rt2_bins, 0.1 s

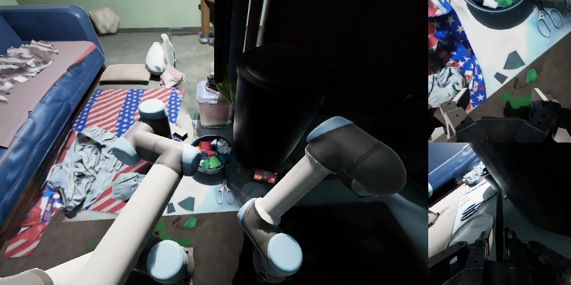R 385 -337 49, 11 95 -29, 82 -25 -51, 19. L 321 204 312, -3 1 -100, -65 -76 1, 85. Camera -89 46 952, 63 -3 -78, -5 -100 0

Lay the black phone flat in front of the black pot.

0 128 128 128 128 128 128 255 128 128 128 128 128 128 0
